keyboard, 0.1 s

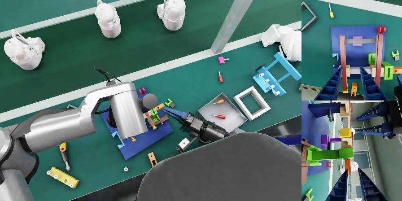R 60 754 228, -88 -1 48, 1 -100 -1, 21. L -87 718 192, -14 97 22, 85 1 52, 38. Camera 878, 0 94 33, 100 0 0

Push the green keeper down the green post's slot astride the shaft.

R> x1 L> x1
